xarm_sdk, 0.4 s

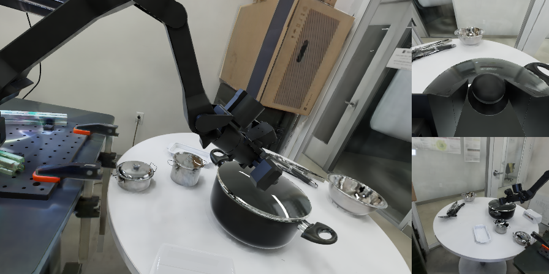R 577 -87 152, 88 -14 -45, -15 -99 1, 53. Camera 172 -444 391, 46 81 -36, 88 -38 27
arm.set_servo_cartesian([576.9, -87.4, 152.3, 179.3, -63.3, -8.2])
arm.set_gripper_position(524)

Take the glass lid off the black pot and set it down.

arm.set_servo_cartesian([575.6, -87.0, 149.7, 180.4, -62.9, -9.2])
arm.set_gripper_position(0)
